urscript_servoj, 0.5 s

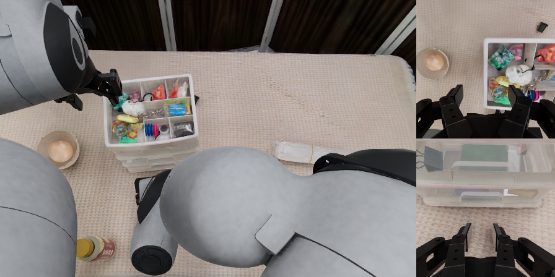R joints 43 19 7 -143 -111 153 103, 324 101 33, 58 9 -81, 15 -99 0, 30. L joints 59 -32 -57 -138 -30 116 -34, 442 220 284, 0 -1 -100, 15 -99 1, 65. Camera 147 -21 841, 36 1 -93, 2 -100 0
servoj([0.7530, 0.3282, 0.1253, -2.4901, -1.9446, 2.6763, 1.7980]) # right
rq_move(164) # right
servoj([1.0221, -0.5520, -0.9894, -2.4053, -0.5196, 2.0182, -0.5867]) # left
rq_move(61) # left

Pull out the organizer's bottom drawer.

servoj([0.7616, 0.3371, 0.1146, -2.4826, -1.9419, 2.6745, 1.7974]) # right
rq_move(165) # right
servoj([1.0219, -0.5599, -0.9881, -2.4084, -0.5183, 2.0184, -0.5834]) # left
